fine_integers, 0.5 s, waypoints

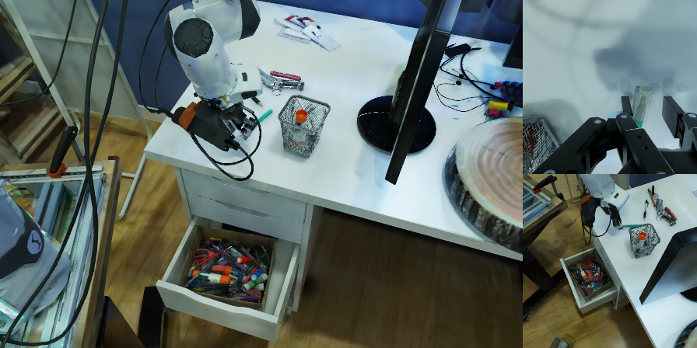R 371 384 25, 21 27 -94, -75 66 2, 35. Camera 362 -338 748, 5 63 -78, 100 -9 0
37118,38436,2515,-11683,25735,2289,3519

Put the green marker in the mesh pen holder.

38035,39000,942,-11676,25628,2090,38
